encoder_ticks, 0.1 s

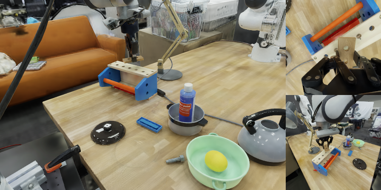R joints 23 35 16 -93 -12 127 58, 556 407 170, 2 -2 -100, 25 97 -1, 40. Camera 169 -337 451, 43 75 -49, 85 -52 -5
2313,2448,2229,988,1907,3496,2710,40

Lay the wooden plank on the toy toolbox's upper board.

2310,2480,2235,1015,1915,3495,2691,0
